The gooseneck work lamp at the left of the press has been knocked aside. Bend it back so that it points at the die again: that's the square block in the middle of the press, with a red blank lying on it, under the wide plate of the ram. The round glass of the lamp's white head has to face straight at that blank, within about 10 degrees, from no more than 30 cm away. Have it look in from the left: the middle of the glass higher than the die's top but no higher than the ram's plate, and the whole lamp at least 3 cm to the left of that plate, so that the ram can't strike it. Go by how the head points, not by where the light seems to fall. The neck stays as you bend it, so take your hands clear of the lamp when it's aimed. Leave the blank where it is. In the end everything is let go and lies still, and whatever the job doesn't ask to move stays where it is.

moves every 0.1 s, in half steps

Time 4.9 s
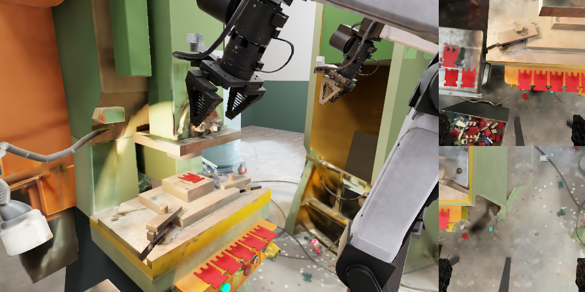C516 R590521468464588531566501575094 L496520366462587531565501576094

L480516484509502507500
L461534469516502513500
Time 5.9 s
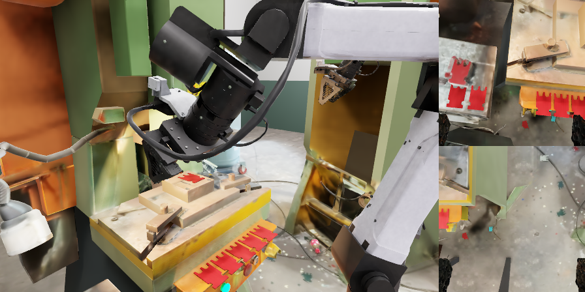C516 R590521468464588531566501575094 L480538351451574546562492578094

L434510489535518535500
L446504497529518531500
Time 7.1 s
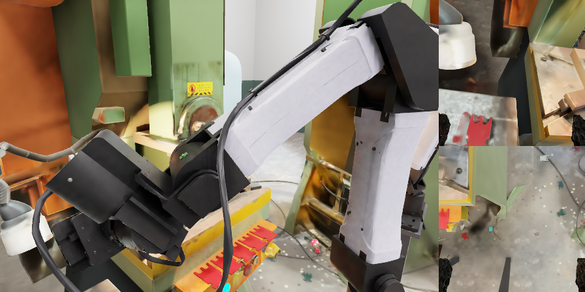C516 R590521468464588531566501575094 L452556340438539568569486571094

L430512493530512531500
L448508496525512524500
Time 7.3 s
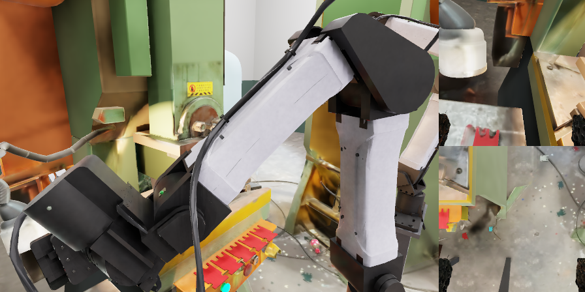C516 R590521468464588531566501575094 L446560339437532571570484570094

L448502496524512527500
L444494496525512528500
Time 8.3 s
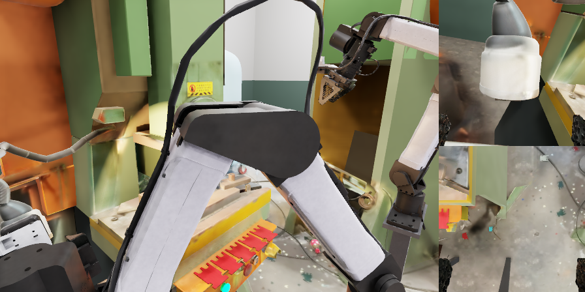C516 R590521468464588531566501575094 L427568336436505576575482564094

L487490501507510512500
L487494501507508510500
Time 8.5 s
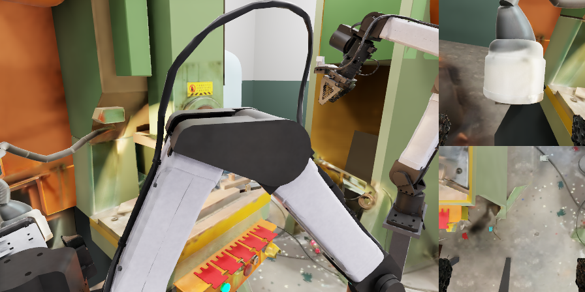C516 R590521468464588531566501575094 L425568335436502577575482563094

L487498501506508508500
L488500503506508508500
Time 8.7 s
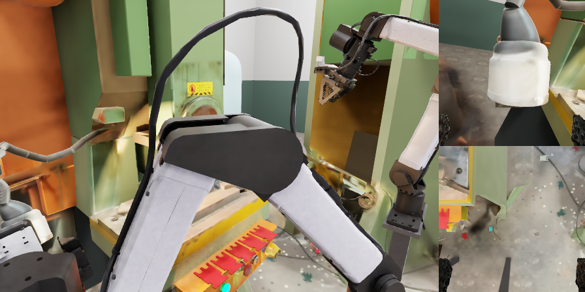C516 R590521468464588531566501575094 L424568335436500577576482563094

L493500503503508507500
L498498505502508506500
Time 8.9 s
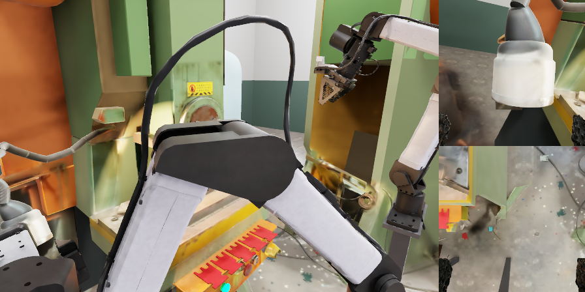C516 R590521468464588531566501575094 L423569335436499577576483563094

L502496506500508504500
L502496506500506504500
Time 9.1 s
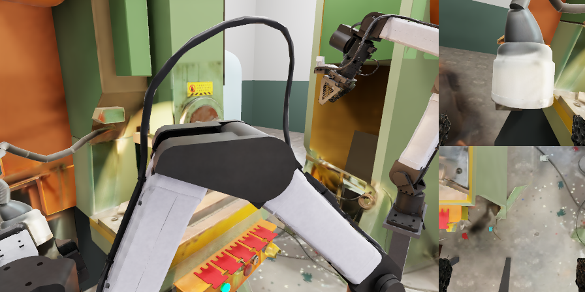C516 R590521468464588531566501575094 L423569335436498577576483563094

L502498506499506503500
L502498506499506503500
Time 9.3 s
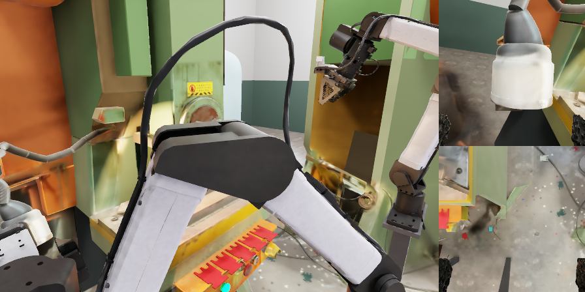C516 R590521468464588531566501575094 L423568335436498577576483562094

L502500504501506502500
L502502504
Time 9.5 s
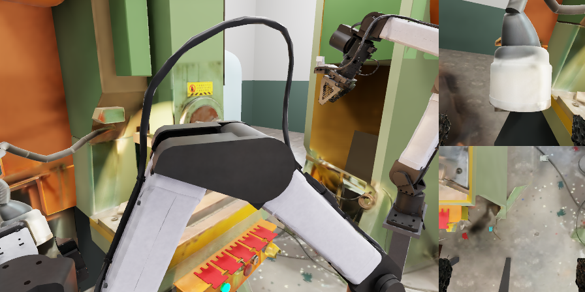C516 R590521468464588531566501575094 L423568335438498578577484561094

L503504503
hold
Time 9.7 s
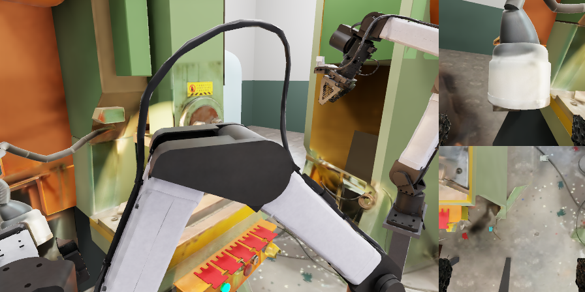C516 R590521468464588531566501575094 L423568335439497579578484560094

hold
hold
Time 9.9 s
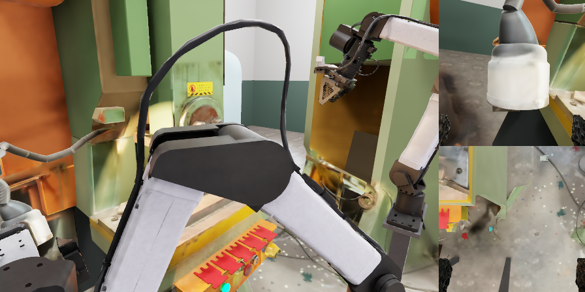C516 R590521468464588531566501575094 L423568335439497579578484560094

hold
L489496524499502498500
L477492549499504498500
L463492566
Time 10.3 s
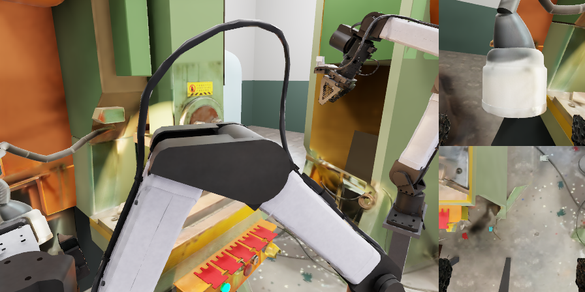C516 R590521468464588531566501575094 L422567339441497581580485558094

L452494575
L444504567499496494500
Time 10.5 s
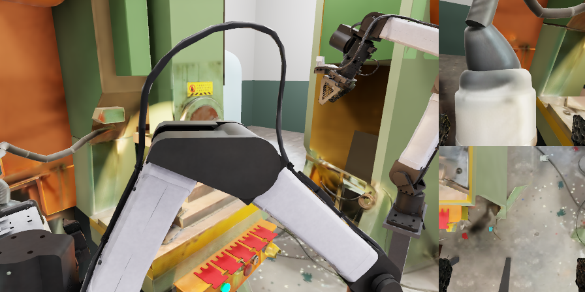C516 R590521468464588531566501575094 L420565347445496583583486554094

L437514557501490491500
L450518530499488492460
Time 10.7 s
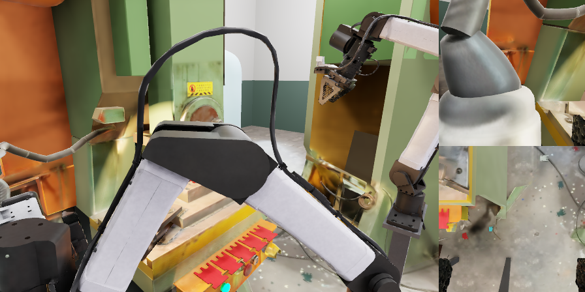C516 R590521468464588531566501575094 L417564351445496584583486554094

L465520510499488492460
L481518497499490492471
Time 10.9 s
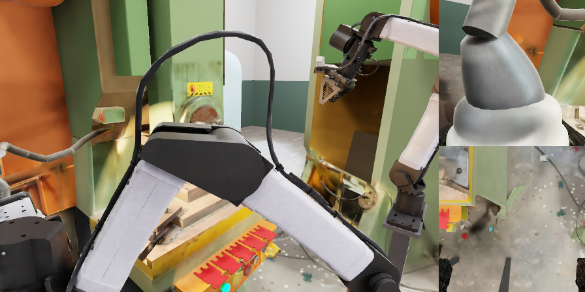C516 R590521468464588531566501575094 L413565351441496581580485558063

L493516505498498494485
L493516505498498494485
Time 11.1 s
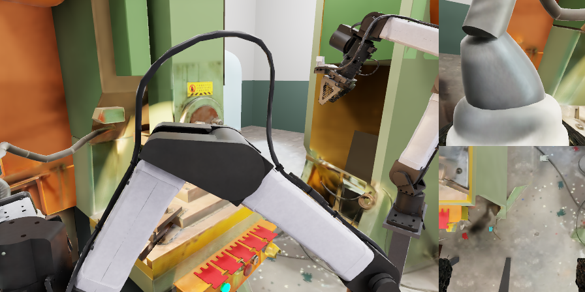C516 R590521468464588531566501575094 L413565352441496581580485558063

L493516505498498494485
L516524506501484487490
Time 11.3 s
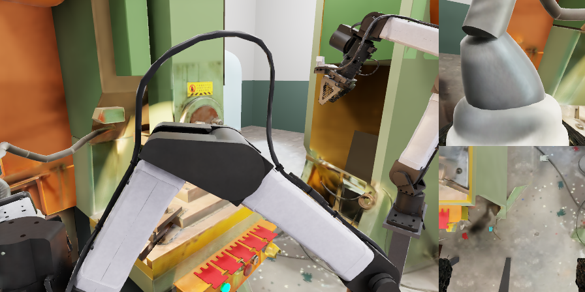C516 R590521468464588531566501575094 L413565352441496581580485557063

L539532510505470481490
L558538514509458475490
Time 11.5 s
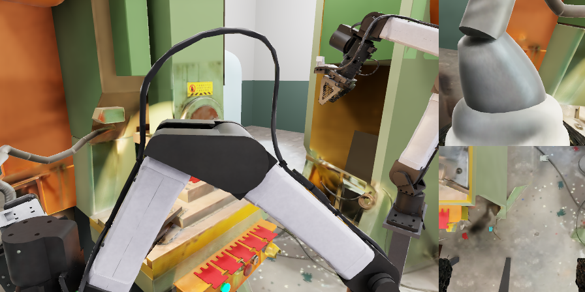C516 R590521468464588531566501575094 L415567353438498579577482561063

L566530511509452475490
L560520509512450477490
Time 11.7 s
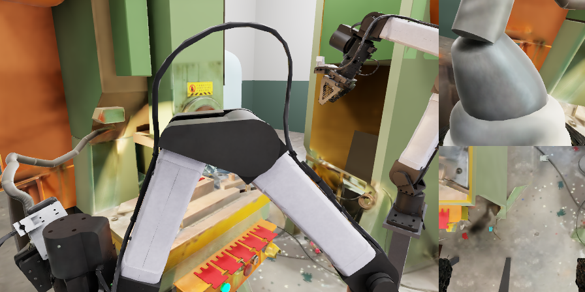C516 R590521468464588531566501575094 L421570355431502572570475567063

L558512508512448477490
L554508510516450476490
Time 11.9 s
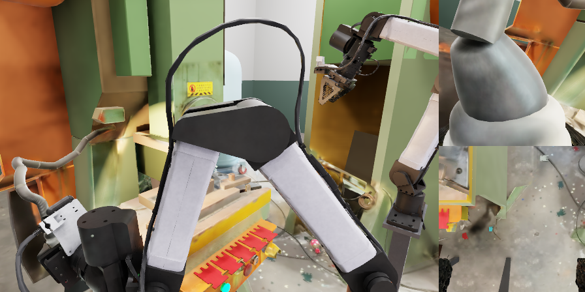C516 R590521468464588531566501575094 L427572357422504562558468575063

L553506512519450474490
L548502516525452472490
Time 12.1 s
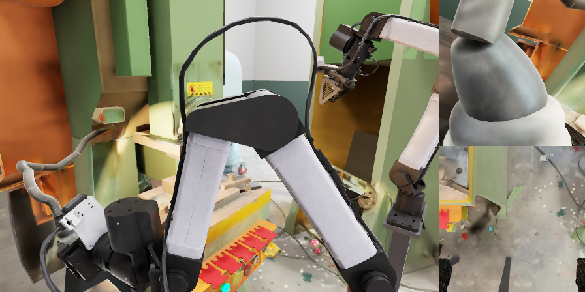C516 R590521468464588531566501575094 L430573359416507553548464580063

L546500517529452470490
L543494519532454469490
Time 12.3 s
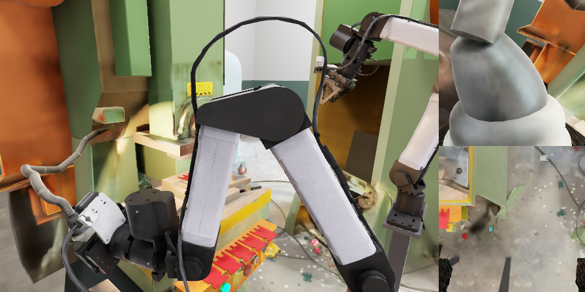C516 R590521468464588531566501575094 L433573362411511545537458583063

L539488520537456469490
L535484522541456469490
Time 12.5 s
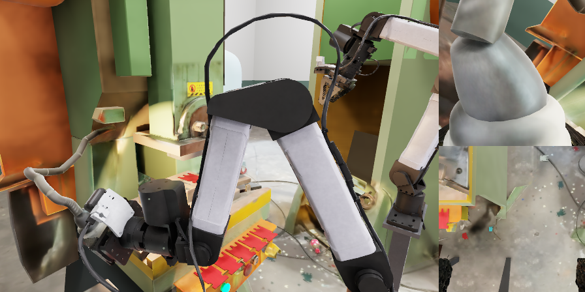C516 R590521468464588531566501575094 L435574365408515537525451583063

L532480523545458472490
L526474526548458475490
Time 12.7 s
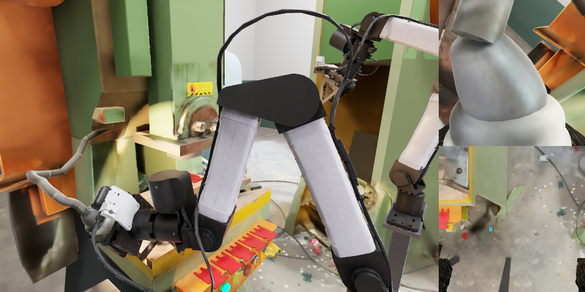C516 R590521468464588531566501575094 L437574368406519530514443581063

L522468526550460479490
L515460524554460484490
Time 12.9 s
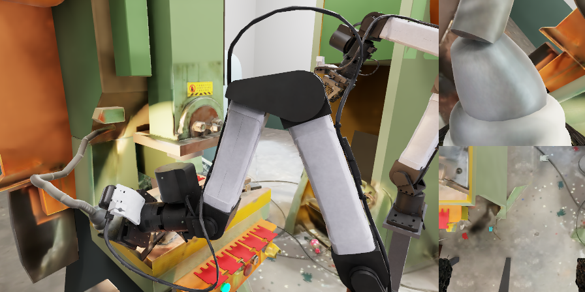C516 R590521468464588531566501575094 L439574371406523524504437577063

L503452523557460486490
L493444520561462491490
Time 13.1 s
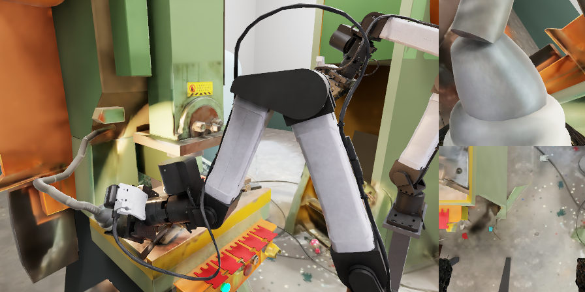C516 R590521468464588531566501575094 L439575373406526521498432574063

L486434517566460496490
L475426513571462502490
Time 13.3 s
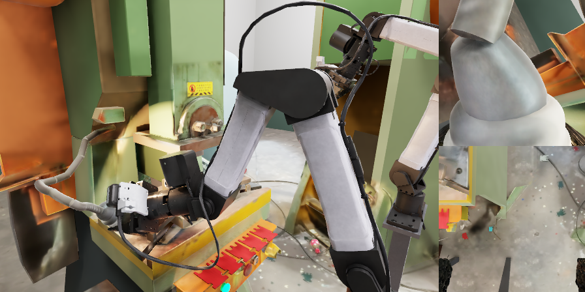C516 R590521468464588531566501575094 L439574376406528517490427567063

L470422511574462505490
L468424503564466507490
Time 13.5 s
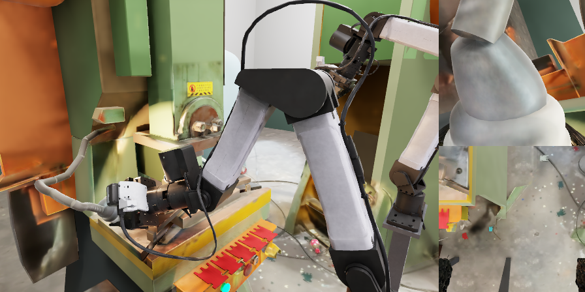C516 R590521468464588531566501575094 L438572379405529513483419557063

L468428496554472510490
L468432492544476512490
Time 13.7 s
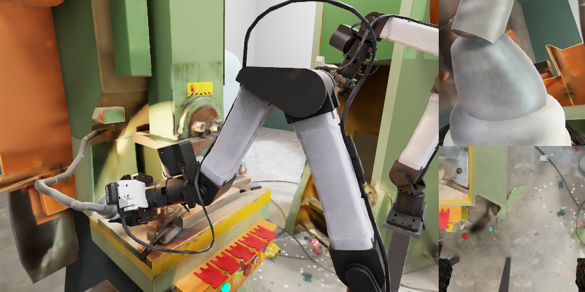C516 R590521468464588531566501575094 L437571380405530511479416551063

L468434492540480511490
L477440492531484511490
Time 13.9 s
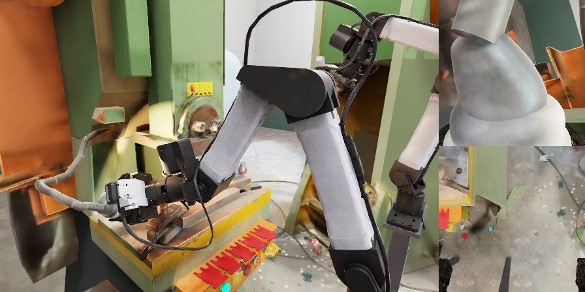C516 R590521468464588531566501575094 L437571380405531510478416549063

L484444487524488511490
L486446487523490512490
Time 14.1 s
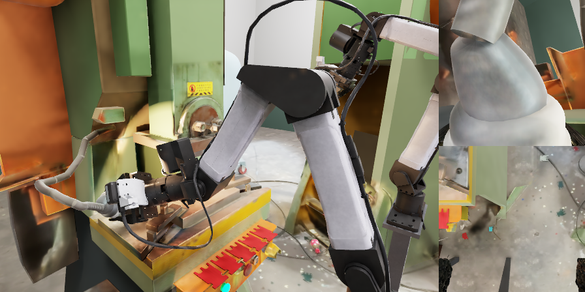C516 R590521468464588531566501575094 L437571380405531509477415548063

L486446487523490512490
L486444487523490512490
L486446487523490512490
L486446487523490512490
L486446487523490512490
L486446487523490512490
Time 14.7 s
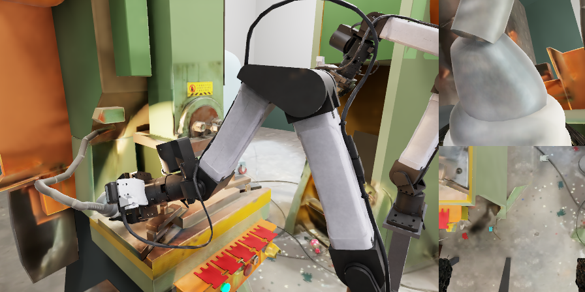C516 R590521468464588531566501575094 L436571380406531509476415547063

L486448487521490513490
L486450487519492514490
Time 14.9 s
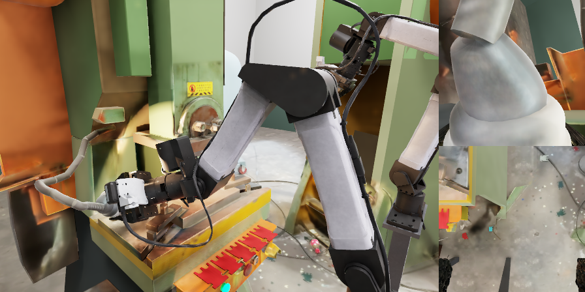C516 R590521468464588531566501575094 L436571380406532509476415546063

L487452486517492514490
L488454488517492514490
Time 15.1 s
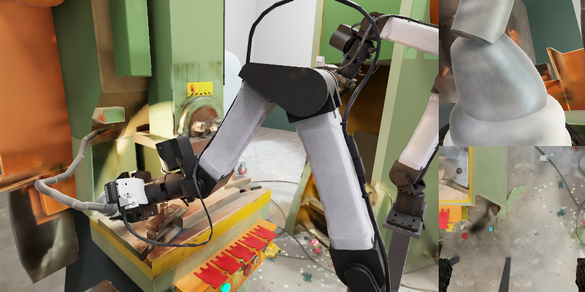C516 R590521468464588531566501575094 L436571380406532509475415546063

L488454488515492515490
L488456488514492513490
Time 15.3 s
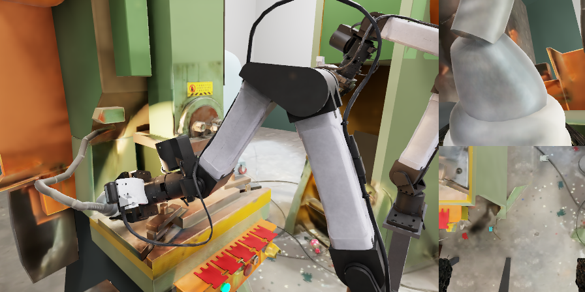C516 R590521468464588531566501575094 L436570380406532510475414545063

L488456488513492514490
L488458488511492515490
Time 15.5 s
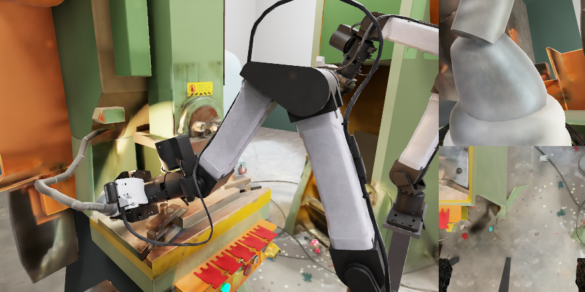C516 R590521468464588531566501575094 L437570381406533510475414544063

L488460488511492515490
L488460488509492516490
L488460488509492516490
L488460488508492514490
L488460488508492514490
L488460488508492514490
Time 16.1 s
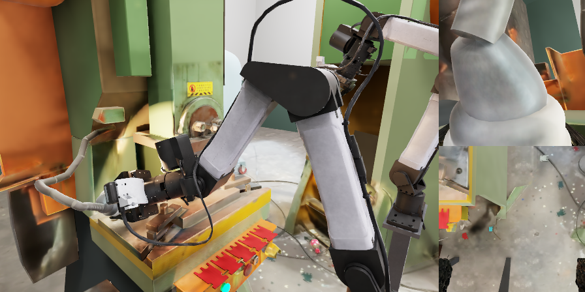C516 R590521468464588531566501575094 L437570381406533511475413543063

L488462488508492514490
L488462488508492514490
L488462488506492515490
L488462488506492515490
L500500500500500500490
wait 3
L506496499500496489490
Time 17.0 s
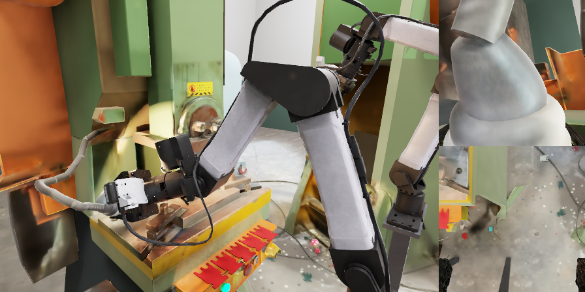C516 R590521468464588531566501575094 L437570381406533511474413542063

L513494501500492478490
L520494500496490469490
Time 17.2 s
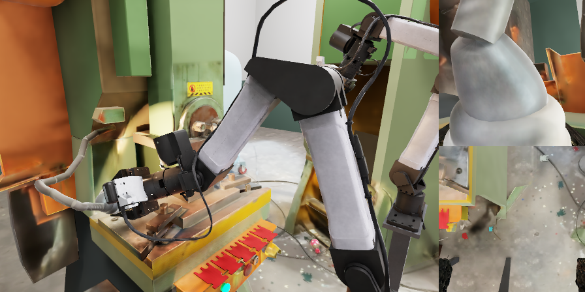C516 R590521468464588531566501575094 L436568381407536511470411535063

L525498498486490467490
L526508495475494472490
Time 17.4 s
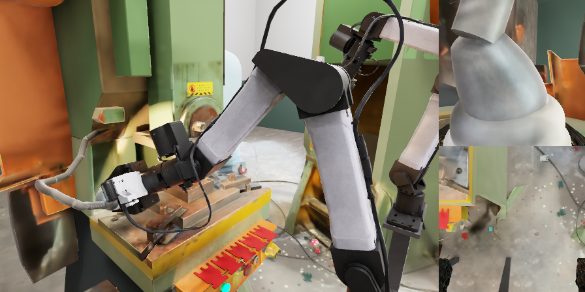C516 R590521468464588531566501575094 L436567382409540511464411528063

L527514493466498476490
L529518492460502478490
